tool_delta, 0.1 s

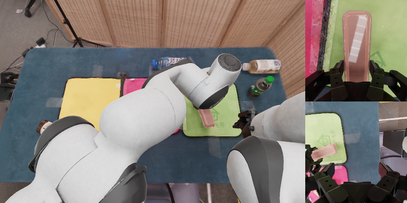R 252 537 79, -1 100 1, -11 1 -99, 85. L 233 763 277, 3 100 -4, 97 -2 23, 49. Camera 840, 0 93 36, 100 0 0

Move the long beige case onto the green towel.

L515515537503505498460
